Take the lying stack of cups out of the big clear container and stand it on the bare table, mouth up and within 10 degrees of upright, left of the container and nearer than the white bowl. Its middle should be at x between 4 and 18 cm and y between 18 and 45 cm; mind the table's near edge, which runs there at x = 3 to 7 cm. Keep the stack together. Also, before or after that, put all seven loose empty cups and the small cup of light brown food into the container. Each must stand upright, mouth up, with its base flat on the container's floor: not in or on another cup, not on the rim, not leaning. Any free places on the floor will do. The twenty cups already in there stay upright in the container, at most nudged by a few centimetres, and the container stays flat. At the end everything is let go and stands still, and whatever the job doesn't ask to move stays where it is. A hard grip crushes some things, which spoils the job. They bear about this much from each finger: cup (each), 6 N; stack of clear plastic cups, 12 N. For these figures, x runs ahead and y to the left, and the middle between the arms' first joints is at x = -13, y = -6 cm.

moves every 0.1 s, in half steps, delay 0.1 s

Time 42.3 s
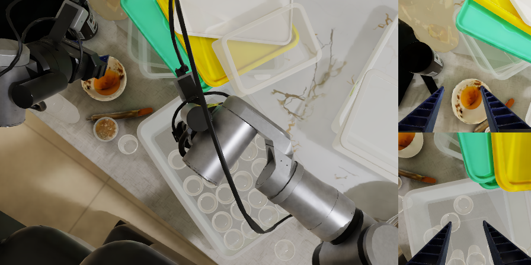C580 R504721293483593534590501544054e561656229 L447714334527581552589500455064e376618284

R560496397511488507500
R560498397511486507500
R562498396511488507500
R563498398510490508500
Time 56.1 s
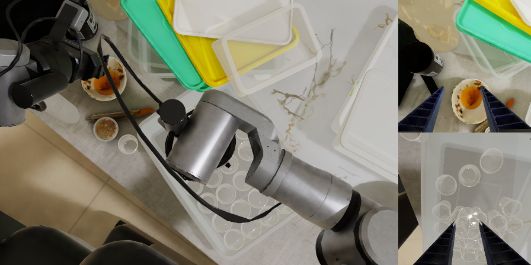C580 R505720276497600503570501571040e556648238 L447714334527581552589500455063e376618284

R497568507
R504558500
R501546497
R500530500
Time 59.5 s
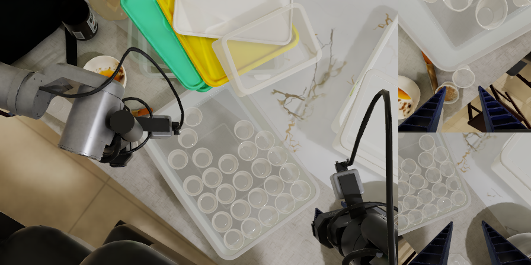C580 R564708251491593536597500524050e590622170 L462728286504600501506501400056e399648298

L500508496
hold
hold
L503506498
L506512499
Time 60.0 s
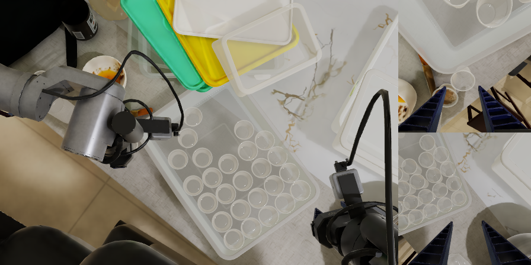C580 R564708251491593536597500524050e590622170 L461730285504600500506500400056e399649297

L503520498500502500495
L503526498500500500495
L501526497498500501495
L499524498
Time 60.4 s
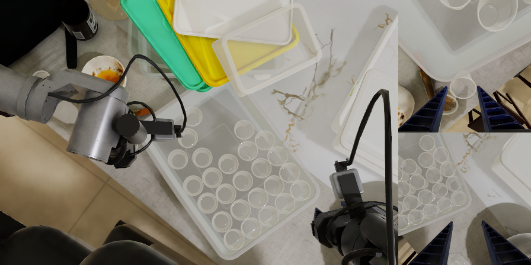C580 R564708251491593536597500524050e590622170 L463734286504600501506500400051e400652297

L499514498500500500495
L498504497500500500495
L501500497500500500495
L501500497498500501495
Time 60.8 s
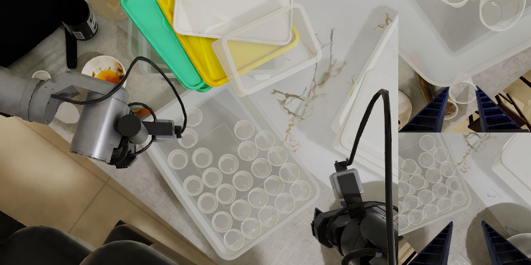C580 R564708251491593536597500524050e590622170 L462737286504600501506501400045e400653296

L501500497498500501495
L500500500500500500495
hold
hold
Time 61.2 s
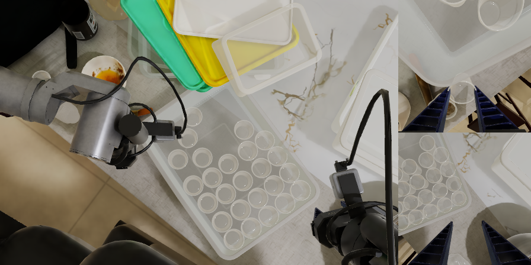C580 R564708251491593536597500524050e590622170 L462737285503600500506500400041e401653296

hold
L496498498500500500509
L492494495
L492486495
L492482495
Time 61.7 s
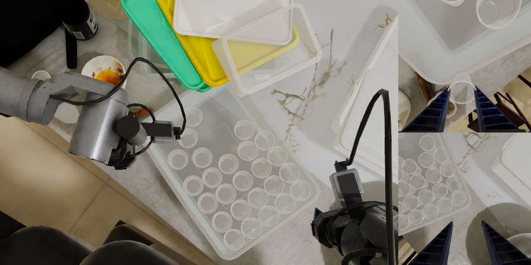C580 R564708251491593536597500524050e590622170 L462736285504600500506500400041e400652297

L496452498
L500426500
L506414506
L505414504
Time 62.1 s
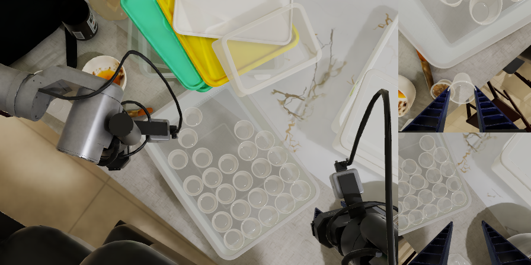C580 R564708251491593536597500524050e590622170 L460727284503600499506499400041e399648298

L506448506
L506484506
hold
hold
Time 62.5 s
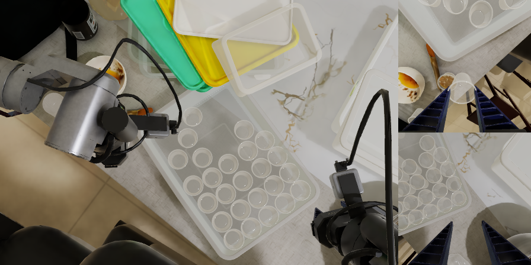C580 R564708251491593536597500524050e590622170 L461716284504600500506500400041e399642300

L514500503500502500500
L527500507500504500500
L548500511500508500500
L562500514500510500500
L578510519500512500500e578506519
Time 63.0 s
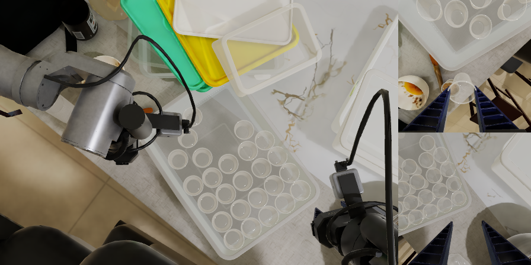C580 R564708251491593536597500524050e590622170 L467716285504600500502500400041e405644301

L585520522500514500500e586506516
L559544516500510500500
L531564509
L507566500
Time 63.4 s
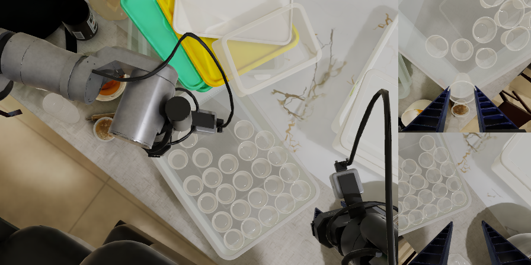C580 R564708251491593536597500524050e590622170 L483722290505600500493501400041e420648304

L498558497
L496548498
L498538497
L499524498
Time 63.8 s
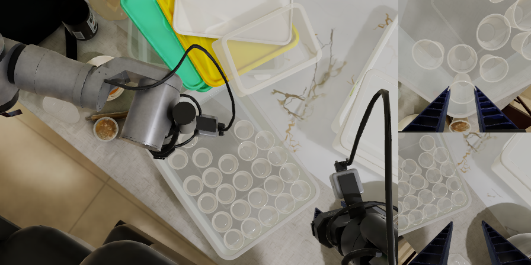C580 R564708251491593536597500524050e590622170 L483733290504600500493500400041e421653302

L498516497
L499508498501500502514
L498506497500500500509
hold
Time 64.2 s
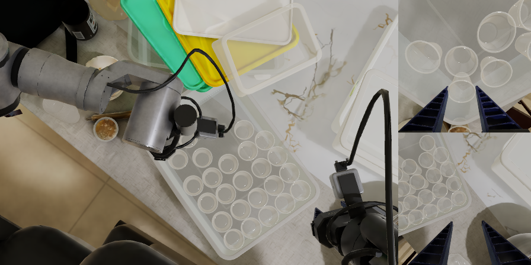C580 R564708251491593536597500524050e590622170 L483735289504600500493500400047e421655301

hold
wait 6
L500478500
L500458500
L490432506500500500518
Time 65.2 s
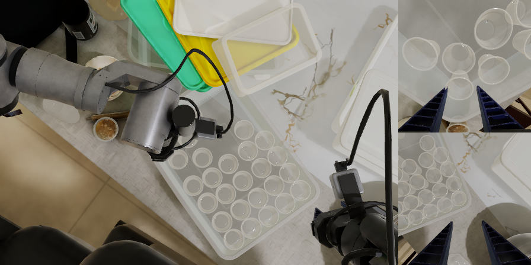C580 R564708251491593536597500524050e590622170 L483733289503600499493500400050e420653302

L475420508500498500518
L435444515502492499510
L397472519502488499500
L376496515500488500500
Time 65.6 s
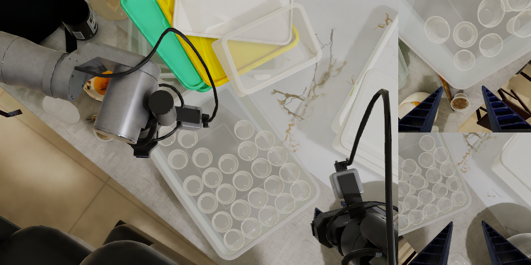C580 R564708251491593536597500524050e590622170 L472721291503600500497500400068e410644302

L381506515500488500500
L412536508500490500500
L445560505500494500500
L472560496
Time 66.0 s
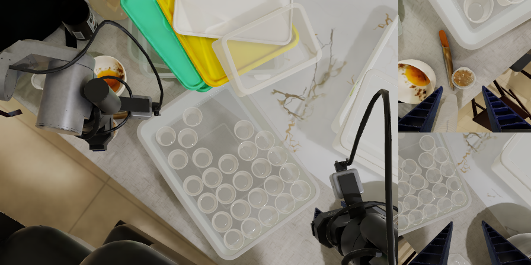C580 R564708251491593536597500524050e590622170 L452726295504600501505501400068e390636296

L488550500
L501526497
L499508498
hold
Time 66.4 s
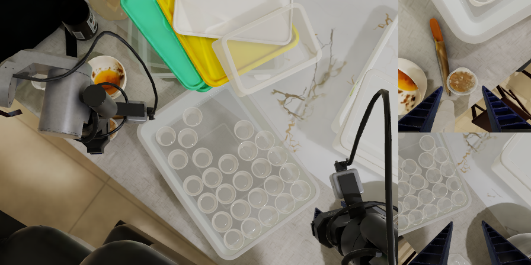C580 R564708251491593536597500524050e590622170 L449733294503600500506500400068e389639294

hold
L501518502500500500495
L501534502500500500495
L498532497498500501495
L499524498
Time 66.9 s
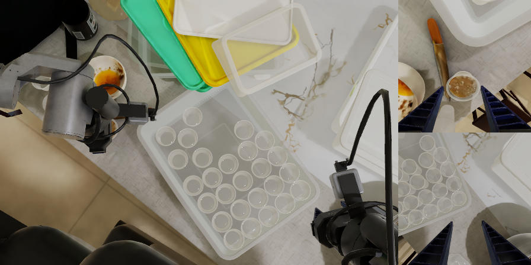C580 R564708251491593536597500524050e590622170 L449737295504600501505500400064e390641294

L500514500500500500495
L499506498500498500495
L500504496500498500495
L500504496498500501495
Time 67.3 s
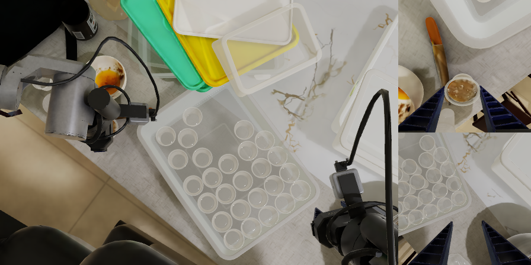C580 R564708251491593536597500524050e590622170 L449739295504600501506501400057e390643294

L499504494497500499495
L499504494497500499495
L499504494498500501495
L499504494498500501495
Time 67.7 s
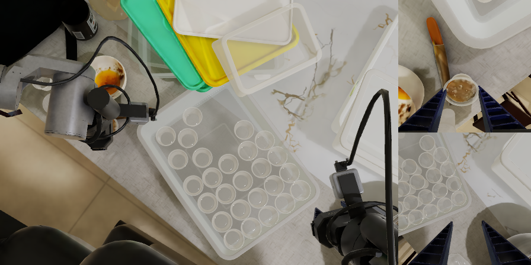C580 R564708251491593536597500524050e590622170 L449739295504600501506501400054e390643294

L500504493498500501509
L499488494
L499472494
L500440500
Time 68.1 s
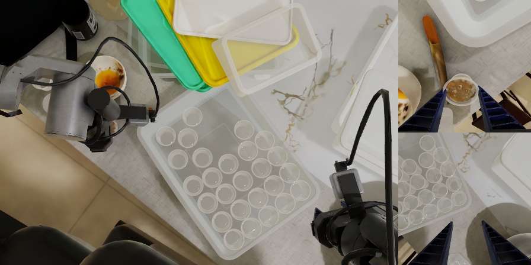C580 R564708251491593536597500524050e590622170 L449738294503600500506500400053e390642294

L505418504
L509418507
L506424506
L505456504
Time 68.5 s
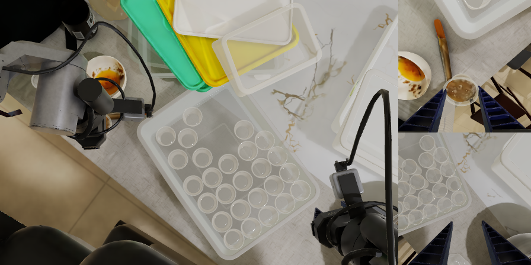C580 R564708251491593536597500524050e590622170 L448723294503600499506499400053e388633295

L505486504
hold
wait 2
L517498501
L534498498499498498500
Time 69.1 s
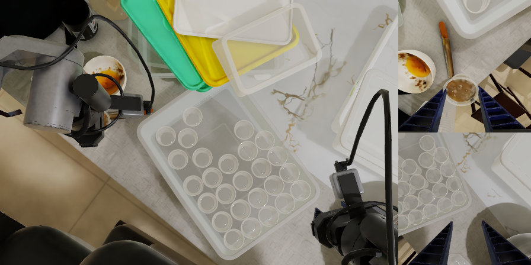C580 R564708251491593536597500524050e590622170 L449720294503600500506500400053e389631295

L556500497499496498500
L571500498
L593500496500496500500
L605500496500494500500
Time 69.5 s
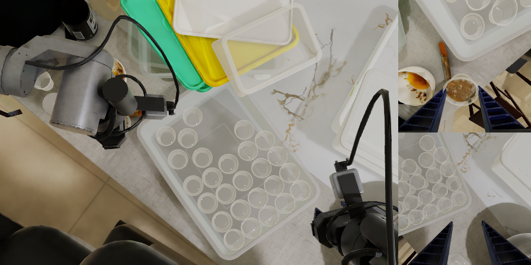C580 R564708251491593536597500524050e590622170 L462719293503600500508500400053e400639300

L609498496502494499500
L607498497502494499500
L608500494500494500500
L609500496501494502500
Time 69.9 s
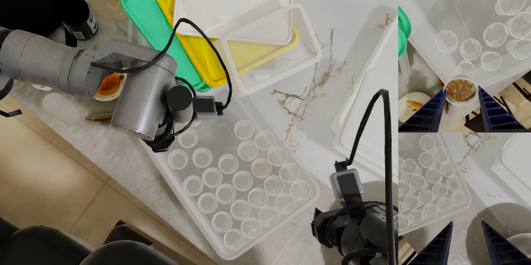C580 R564708251491593536597500524050e590622170 L485719291504600500512500401053e422647304

L606506498501494502500
L603512497500494500500
L571540498e570502484
L542564501500496500500e542510484
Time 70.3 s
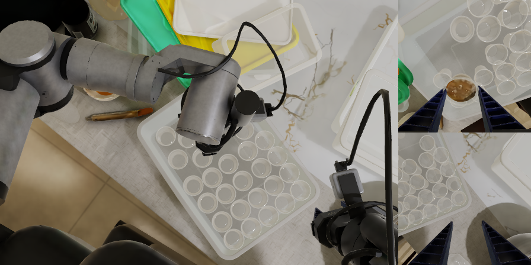C580 R564708251491593536597500524050e590622170 L507721290504600500516500401053e443650301

L512570505
L502564499
L495552499
L496540498
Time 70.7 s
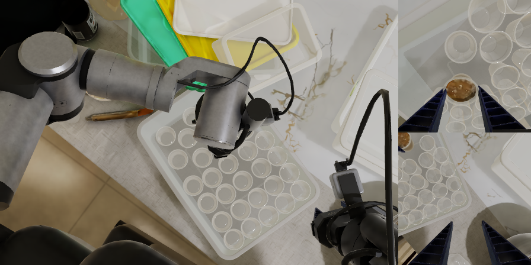C580 R564708251491593536597500524050e590622170 L511734290504600501517500401053e447654299

L497526499
L497518499
L498510501501500502514
L497506499501500502510
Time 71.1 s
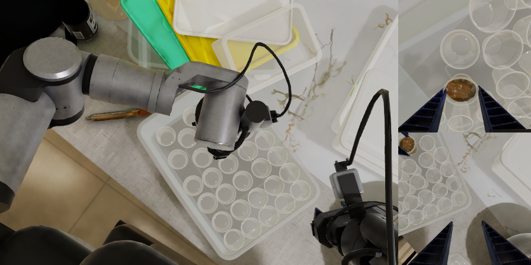C580 R564708251491593536597500524050e590622170 L511738290504600501517500402056e448656298

hold
hold
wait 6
L500480500
L500458500
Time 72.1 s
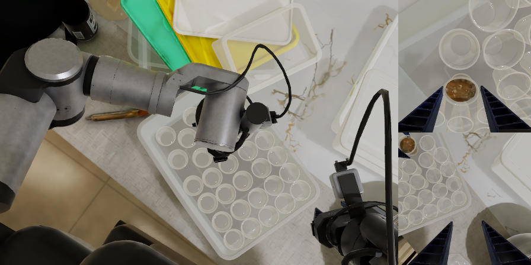C580 R564708251491593536597500524050e590622170 L510738290503600501517500402063e448655298

L505426501499502498492
L505408501499502498492
L483404519503496493500
L458406534507492489500
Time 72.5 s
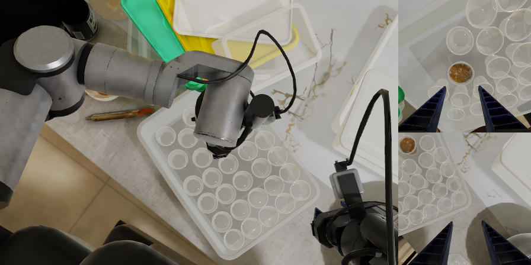C580 R564708251491593536597500524050e590622170 L509724290503600500518500402056e445650301

L428444552509488483500
L410480560509486480500
L395498562508482482500
L400496562508482482500
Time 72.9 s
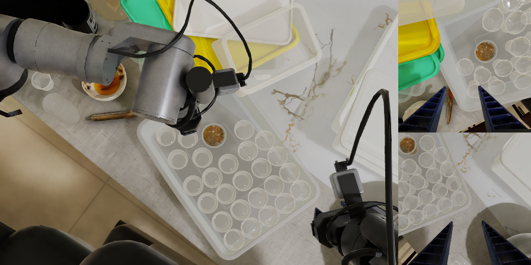C580 R564708251491593536597500524050e590622170 L495715301512599507527503404056e426643305

L398498563508482482500
L398498563509484480500
L395500562510482482500
L394500561510482482500
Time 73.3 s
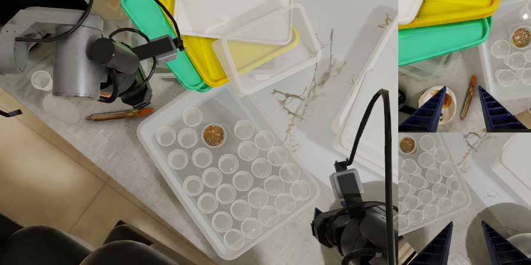C580 R564708251491593536597500524050e590622170 L471714316527595517542504409056e393632297

L392498557510482482500
L388498555509482483500e446406437
L384500548509482483500e472404445
L379502546509480483500
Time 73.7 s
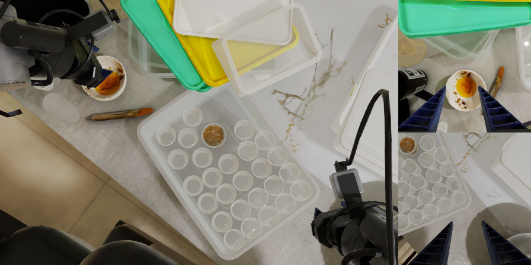C580 R564708251491593536597500524050e590622170 L452714327536589526552504415056e378616285

L372504520508480486500
L371502502508480486500
L384516462505486488500e510456482
L393528438505488492500e504480491
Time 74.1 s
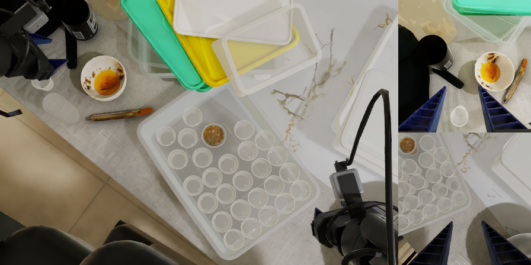C580 R564708251491593536597500524050e590622170 L425714332545581539565501424056e377600277

L432554452501490497500
L468576473
L493564492
L495548499
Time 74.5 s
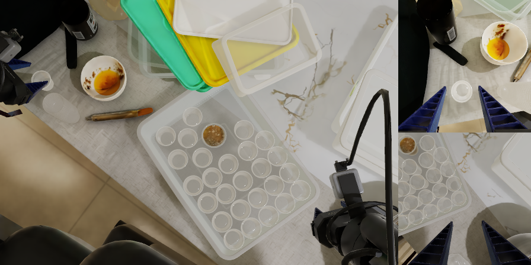C580 R564708251491593536597500524050e590622170 L414725324544579542568500427056e375604277

L499522503
L498506501
hold
hold
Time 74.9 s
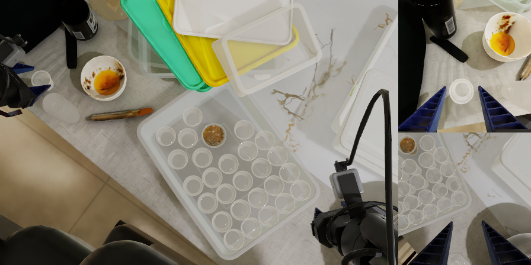C580 R564708251491593536597500524050e590622170 L413730324544579542569500427056e374609278

hold
L498516501502500499495
L498532501502500499495
L497532499500500500495
L498524501
L500512500500500500495
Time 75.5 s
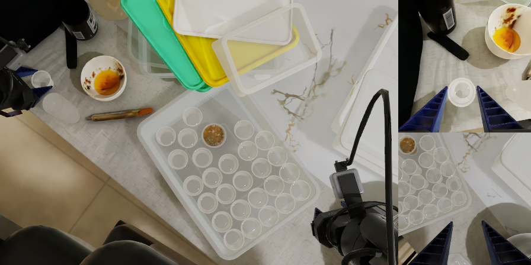C580 R564708251491593536597500524050e590622170 L413735324545579542568500427050e373614279

L500504500500500500495
L498500501500500500495
L500500500500500500495
L500500500500500500495
